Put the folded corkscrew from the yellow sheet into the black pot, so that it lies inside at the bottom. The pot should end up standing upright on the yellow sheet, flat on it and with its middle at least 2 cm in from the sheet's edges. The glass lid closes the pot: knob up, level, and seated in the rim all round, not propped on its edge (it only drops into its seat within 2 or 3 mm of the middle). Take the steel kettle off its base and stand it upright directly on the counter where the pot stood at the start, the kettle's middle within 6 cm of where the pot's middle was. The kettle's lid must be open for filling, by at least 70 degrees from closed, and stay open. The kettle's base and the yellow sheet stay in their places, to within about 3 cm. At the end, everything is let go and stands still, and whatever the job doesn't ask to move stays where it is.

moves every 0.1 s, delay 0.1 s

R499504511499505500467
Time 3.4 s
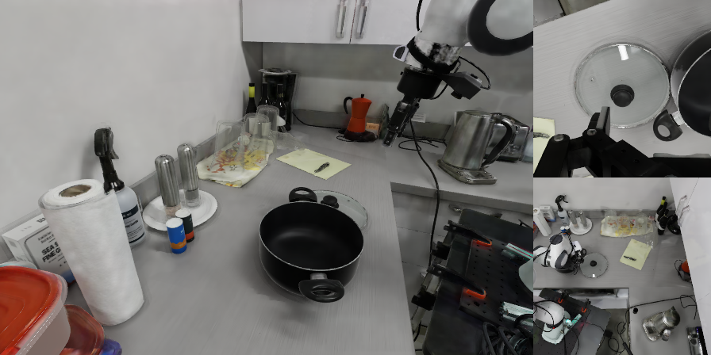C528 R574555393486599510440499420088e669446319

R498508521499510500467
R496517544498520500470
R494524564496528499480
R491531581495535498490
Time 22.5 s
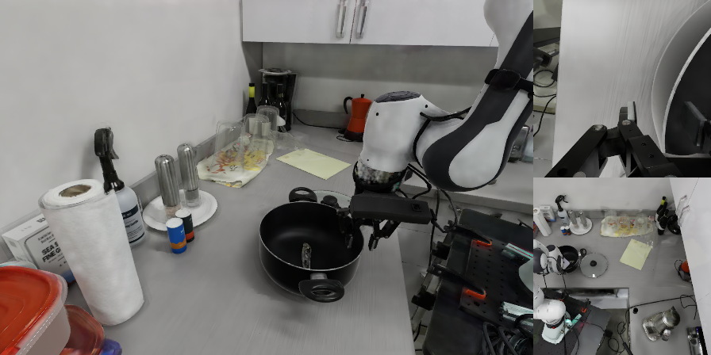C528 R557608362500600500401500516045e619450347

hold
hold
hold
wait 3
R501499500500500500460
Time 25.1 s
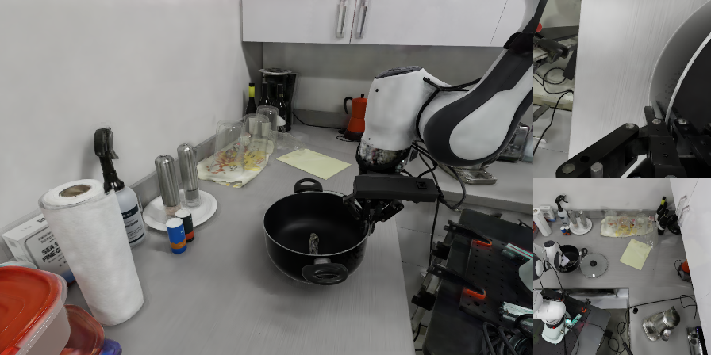C528 R560593366504600500402504517004e633445342

R514457581501500505496
R515474589501500505496
R514485591500500503496
R511490593
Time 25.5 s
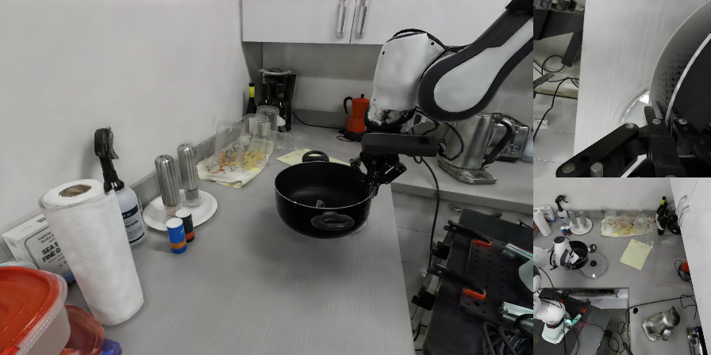C528 R568584389501600500402501519004e642444342

R508492595
R506493597502498502496
R506495598
R507495599501499502496
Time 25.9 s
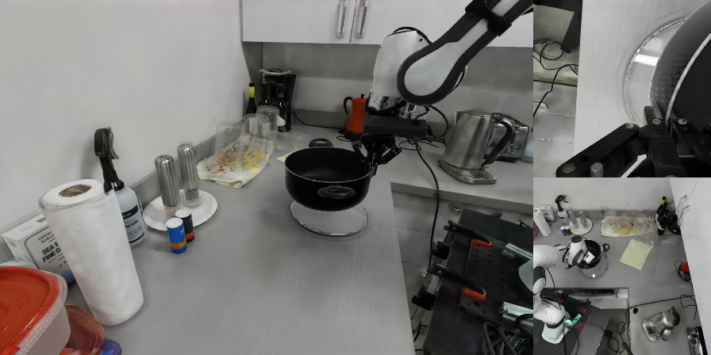C528 R575583413500600500402500520004e639445349

R507496599
R507496600
R507496601500499502496
R507497602
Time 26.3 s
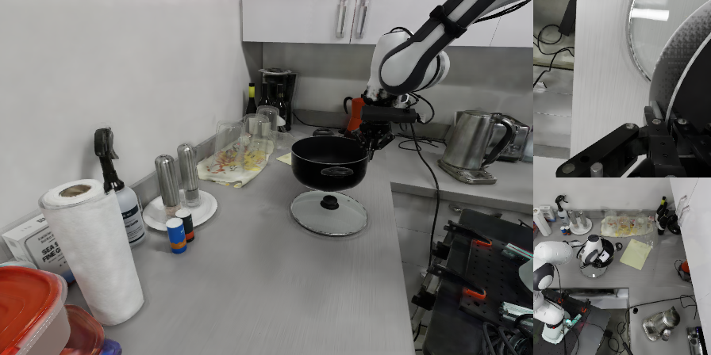C528 R581583439499600501402499521004e633448359

R507497602501500502496
R507498603
R508499603
R508499603
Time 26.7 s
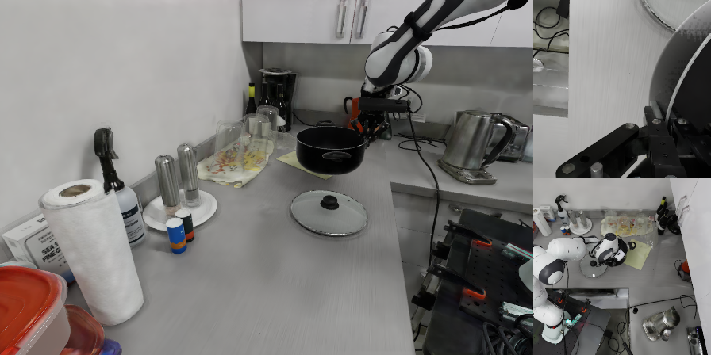C528 R588582464500600501403499523004e628455371

R508499604500499502496
R507506601
R507513597500499503496
R502531578500499503496
